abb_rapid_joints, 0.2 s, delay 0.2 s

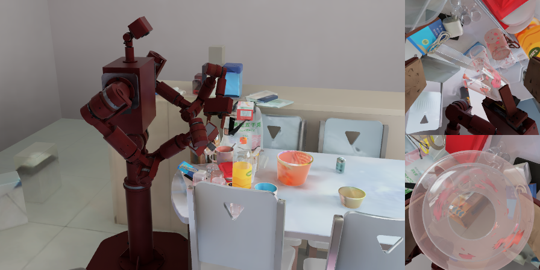R joints 126 -104 -74 -97 34 122 55, 370 -99 198, 10 74 -66, -60 -48 -64, 61. L joints 30 104 -61 -86 -58 115 -129, 389 70 246, -10 -55 -83, 88 -44 19, 74. Camera 530 -1837 897, -10 93 -34, 99 11 0
T_ROB_R: MoveAbsJ [125.8,-103.9,-74.4,-96.8,34.2,122.4,54.9], vmax, fine, tool0;
T_ROB_R: g_MoveTo 61.4;
T_ROB_L: MoveAbsJ [30.2,103.9,-60.9,-86.3,-57.8,114.9,-129.3], vmax, fine, tool0;
T_ROB_L: g_MoveTo 73.9;

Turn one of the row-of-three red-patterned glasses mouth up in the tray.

T_ROB_R: MoveAbsJ [118.9,-110.4,-63.3,-103.9,31.1,123.2,93.0], vmax, fine, tool0;
T_ROB_R: g_MoveTo 20.5;
T_ROB_L: MoveAbsJ [34.7,105.9,-58.1,-79.6,-59.1,102.1,-137.3], vmax, fine, tool0;
